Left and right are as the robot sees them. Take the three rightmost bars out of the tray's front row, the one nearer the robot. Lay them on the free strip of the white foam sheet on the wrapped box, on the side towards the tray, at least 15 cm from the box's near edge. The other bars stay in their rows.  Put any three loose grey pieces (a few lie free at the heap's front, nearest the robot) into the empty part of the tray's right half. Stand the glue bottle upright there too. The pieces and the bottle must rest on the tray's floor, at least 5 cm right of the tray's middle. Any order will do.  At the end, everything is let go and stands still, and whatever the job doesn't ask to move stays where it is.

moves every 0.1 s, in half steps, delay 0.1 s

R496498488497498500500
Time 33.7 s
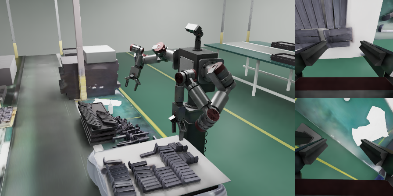C520 R465686807472595491416480550082e486641863 L544685588499600501468498595082e581638559

R491494471492498501500
R484490440484496501500
R477486415479492502500e487496488
R471480393472490502500e486498485
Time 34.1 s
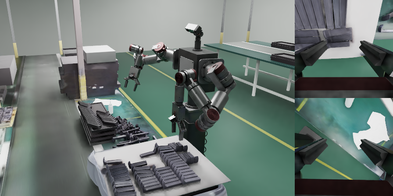C520 R463685797472594482414484549082e485642861 L544684588499600501468498595082e581638559

R466476385469490502500
R467480378469490502500
R468482376469490502500
R467486378470490501500
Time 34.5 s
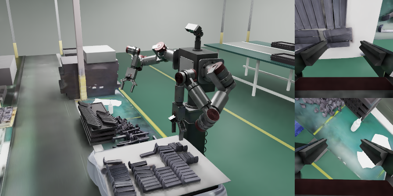C520 R456681773472587460411492545082e483645856 L544684588499600501468498595082e581638559

R465490380470490501500
R463494376472492502481
R462498374473492500481
R460502373474492501471
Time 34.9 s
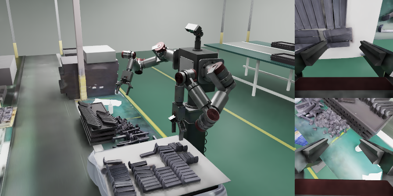C520 R449680752475579444408499540072e483651848 L544684588499600501468498595082e581638559

R459506375474492501483
R462508382476492500476
R464506388477494498485
R470504407480494500482
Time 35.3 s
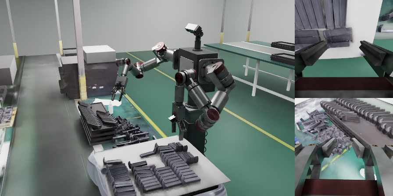C520 R441682728478568430406504533041e484657838 L544684588499600501468498595082e581638559

R477502425484496501490
R483502451490498500491
R489498467493498500500
R494496484
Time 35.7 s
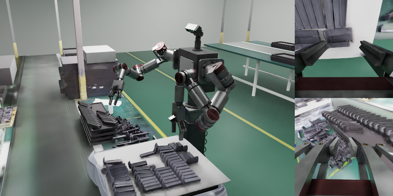C520 R437683716480562424405507530026e485660830 L544684588499600501468498595082e581638559

R497496493
R498498496
R497498498
R497496498
R497496498
R497498498
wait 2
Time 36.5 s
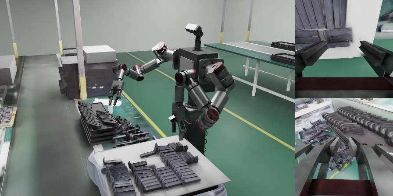C520 R437683714481561423405507530025e485660829 L544684588499600501468498595082e581638559

hold
R497502493494502501500
R498504486490502503500
R496514470478504507500
R493518458466508510500
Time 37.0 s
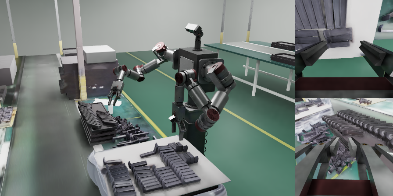C520 R435682711478555419405506530025e488663830 L544684588499600501468498595082e581638559

R496526460465510507500
R498526464472508505500
R498520469482504502500
R498516472488502499500
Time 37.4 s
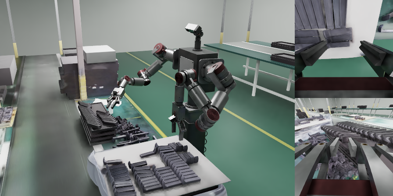C520 R433685704470534411406506533025e500671830 L544684588499600501468498595082e581638559

R495512472494502498500
R494510471
R493506473
R493504475
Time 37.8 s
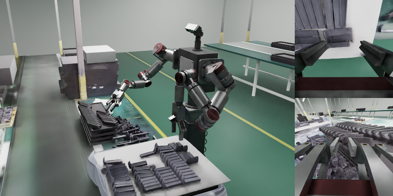C520 R432688698470531410406508534025e502673825 L544684588499600501468498595082e581638559

R498502486500500500475
R501500496500500500475
R500500500500500500486
R500500500500500500495
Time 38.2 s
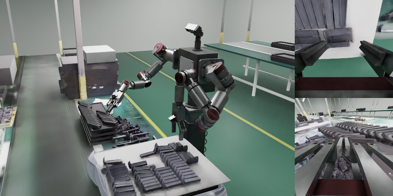C520 R431689696470531410406508534005e501672822 L544684588499600501468498595082e581638559

R500500500500500500495
R500500500500500500495
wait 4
R499484502
R498470503
R499448509 L491492506500502503500e507472483
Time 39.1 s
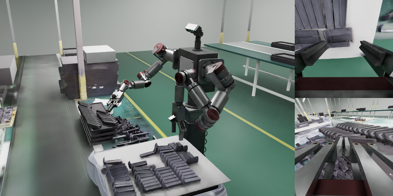C520 R432687696470531410406509534005e500672823 L544684588499600501468498595082e581637558

R502432514 L483484510502504504500e507460480
R511438505 L464462519505510511500
R519450494 L445444532507516517500
R545470461500492503495 L424438549509518521500e459462505
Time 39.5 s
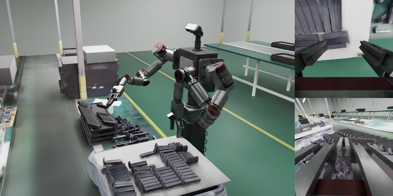C520 R433675697470532410407509534006e497670824 L539680591494600504473495596082e580632557

R566482432500484503495 L412438558511520523500e454458509
R584490410500482500495 L405446560511520523492
R589494399500482500495 L400458564511520523492
R593496394499482502495 L398470567511520523484
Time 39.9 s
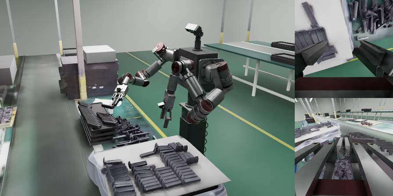C520 R447672683478532408404508525006e497669815 L521668602480597513489484598078e571626560

R593494394499484502495 L398476570512520521488
R594496395498484499495 L397480572510520520483
R596496396498482499495 L396482573510518520489
R592494399500482500495 L401482570510516520486
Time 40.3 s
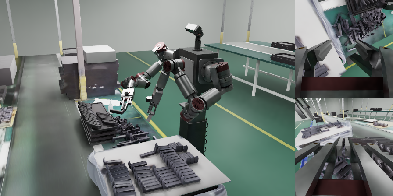C520 R465673662489532406401507514005e499668800 L500664617469592524507477597060e562627567

R590492402500484500495 L408484564510516517491
R575492419498486499495 L424488554508514513489
R562494434498488499495 L439490545506510512494
R541494456500492500495 L460492528504506508494
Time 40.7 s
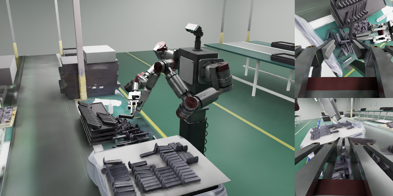C520 R481672644499532405400508503005e502664787 L483661628462586534520472594046e556627573

R527494473 L477496518502504504500
R512496487 L489498509
R503500495 L496498502
L500498500
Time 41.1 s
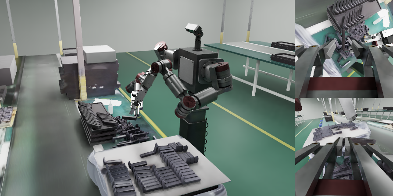C520 R485672640502531405400508501005e503662782 L478660632460584536523471593042e554627575

hold
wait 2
L495512504
L490524510
L486542517503500500500
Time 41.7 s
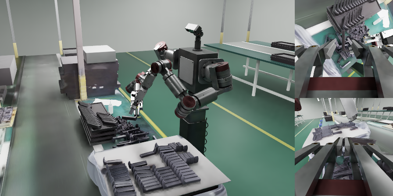C520 R485672639502532405400507501005e503662782 L477661633460584536523472593042e554628576

L482554522
L483554520
L484544518
L488532513
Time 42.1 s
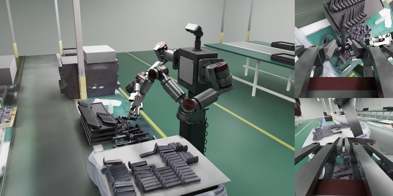C520 R485672639502532405400507501005e503662782 L473671636460584537523470593042e554632578

L490524510
L495512507502500501460
L499504504502500501460
L502502501500500500469
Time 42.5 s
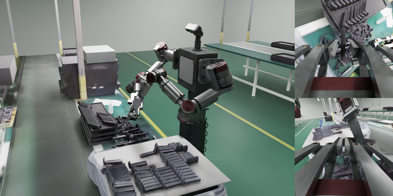C520 R485672639502532405400507501005e503662782 L472675637459584537524471593012e554634579

L500500500501500498488
L500500500500500500488
L502500501500500500488
hold
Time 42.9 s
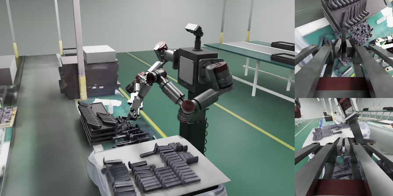C520 R485672639502532405400507501005e503662782 L472675637460584537524471593012e554634579

hold
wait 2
R500500500500500500519
R502500501500500500519
R500498503500500500516
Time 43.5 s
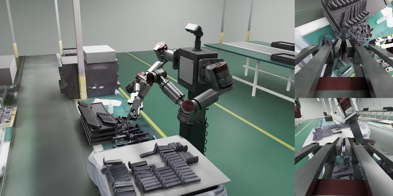C520 R485672639502532405400507501014e503662782 L472675638460584537524470593012e554634579

hold
R500496514 L496500485497500500490
R500492527 L493500468
R487490560 L486500431492498501490
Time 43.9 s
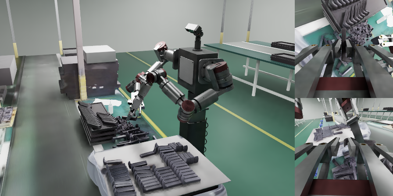C520 R486670641502531405400507500022e503663784 L472675636460584537524471593012e555634578

R477490584503502500500 L479500399486496502490
R447504602507508500500 L475498377485496504490
R427516610512510501500 L474498368483496503490
R415522612513512499500 L473498363483494503490
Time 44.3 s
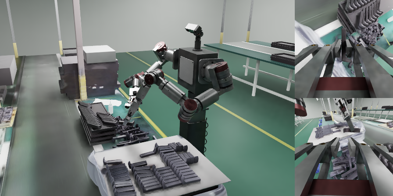C520 R480669658500534406400508503022e499666796 L467675616458586529524480595012e557630574

R415522609513512499500 L473496363485494504490
R415522609513512499500 L473498363482494504490
R415520609513512499500 L471498364482494504490
R417520610513512499500 L476512385486496502490
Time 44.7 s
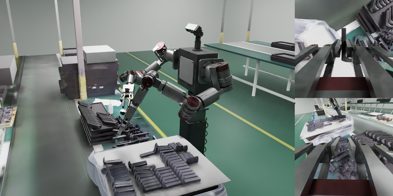C520 R463673680493542410401508512022e493666811 L462675588455588516522493597012e558625570

R417520610511512498500 L481526403489496502490
R422520602511512498500 L488548437494498501490
R428518594511510498500 L494562467
R442518567508508499500 L499560484
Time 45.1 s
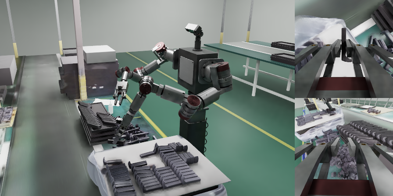C520 R447676701486549414402508520022e489664824 L458682570453588509520500598012e559624569

R452520547508508499500 L501550491
R470528508506504499500 L501538498
R478534479 L501530498
R490526469 L500514500
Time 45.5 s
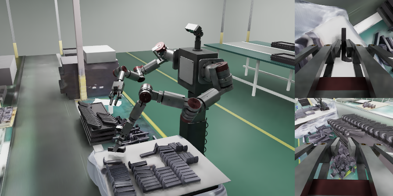C520 R438682707483554417403508524022e487662827 L458691569454588510520500598012e560628570

R496516475 L500504500
R499508487
R501502496
hold
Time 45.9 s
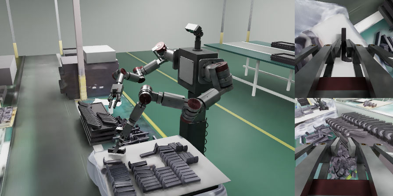C520 R438684703484553417403508524022e488663824 L458692569454588510520500598012e560629570

hold
R498502496494500501500 L500500500500500500521
R497504490490502503500 L502500501500500500520
R495512479480504503500 L502498501500500500517
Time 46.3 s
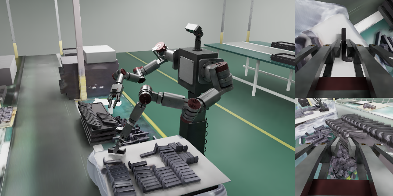C520 R437684703483551416403507524022e489664824 L458692569454588510520500598020e560629570

R492516467474504506500
R495520469474504501500 L503490500
R497514473478504499500 L506482499
R496512475487504498500 L512460496
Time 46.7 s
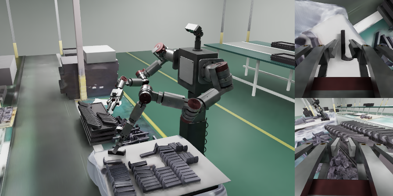C520 R435686697479536409403506525022e496669823 L458691569454588510520500598030e560628569

R497512473494502498500 L518440496
R497510473 L519438494
R495508472 L516444494
R496504475 L511462495
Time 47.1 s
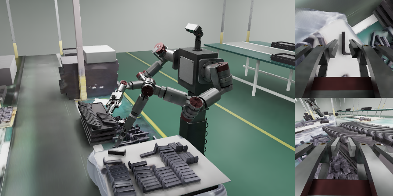C520 R434689692478532408404508526022e499671818 L462681568454588509520500598030e561625567

R498502479 L507474497
R498502489500500500478 L504488498
R501500496500500500478 L501496498
R500500500500500500487
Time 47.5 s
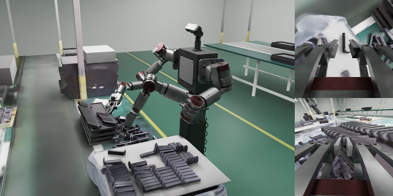C520 R433690689478532408404508526010e498671815 L463677568454588509520500598030e562623566

R500500500500500500493
R500500500500500500493
R500500500500500500493
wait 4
R499486502
R500472503
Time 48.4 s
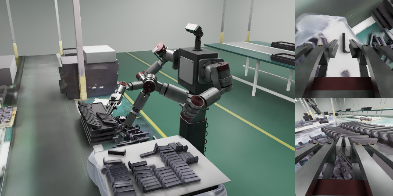C520 R433689689478532408404509526007e498670815 L463676568454588509520500598030e562623566

R500450507
R501434513
R506438509
R510448503
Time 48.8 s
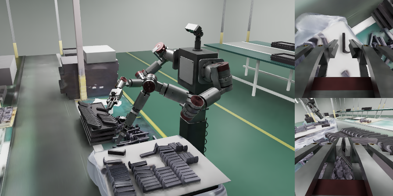C520 R434679690478532408404510526007e496669817 L463676568454588509520500598030e562623566

R537466472500494503493 L504494515503500500500
R559478449500490503493 L507488527506500499500
R579488424500488500493 L513474561511502498500
R588494411500486500493 L519462587515504496500
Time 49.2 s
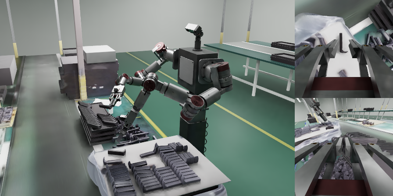C520 R442673683481532407403509522007e495668814 L464675572454588512520497598030e562623566

R595496405500486500493 L524464611517504497500
R595496405499486502493 L525470626517504497500
R596496404499486502493 L529478631517506497507
R596496404498486499493 L530482634517506497507
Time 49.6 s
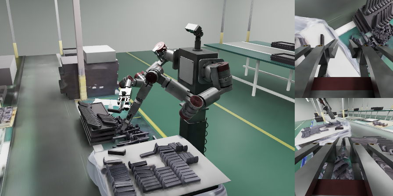C520 R463673662491532406401508512007e498667800 L470667599457587525521482596031e560624568

R591496407500486500493 L530486630515506496508
R587496412500488500494 L528486626515506496505
R573494429500490500494 L523488605512504496505
R561494443500492500494 L520490586511504498500
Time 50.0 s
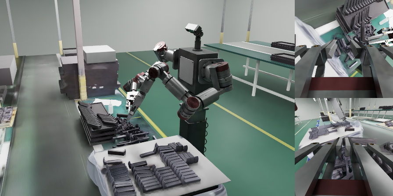C520 R480673645500532405400509504007e502664787 L475664623460584536522471593039e557627571

R538496461499494502494 L514494556507502500500
R526496474 L509498536
R511498488 L503500517
R505498496 L499500504
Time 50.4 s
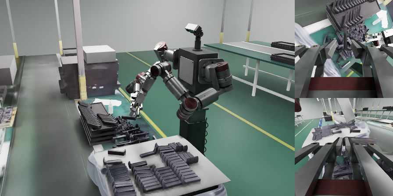C520 R485672640501532405400508501007e504662782 L478663631461583539523468592040e556628573

hold
hold
L495508507
L492518511
L487532518500500503500
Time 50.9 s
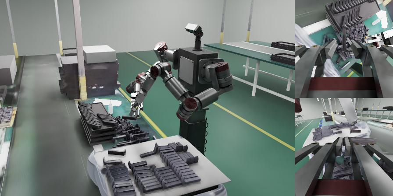C520 R485672639502532405400508501007e504662782 L477664633460583539523468592040e556629574

L481542523501498506500
L482544522
L484540518
L488528513
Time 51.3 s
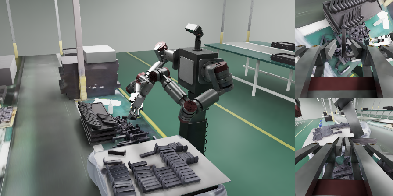C520 R485672639502532405400508501007e504662782 L473671637458582539523468592040e557634576

L493520510
L497510505500500500460
L499504502500500500460
L500502500500500500471
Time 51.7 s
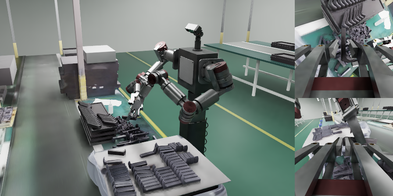C520 R485672639501532405400508501007e504662782 L472674638458582539523468592012e556635577

L500500500500500500488
L500500500500500500488
L500500500500500500488
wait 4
R500500500501500498518
R500500500500500500518
R499498502500500500515
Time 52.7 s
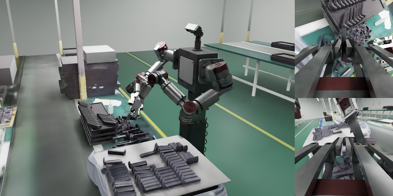C520 R485672639501532405400508501021e504662782 L472674638458582539523468592012e556635577

hold
R501496513 L502500487497500500490
R500492524 L504500473496500499490
R489490556 L509500440490498500490
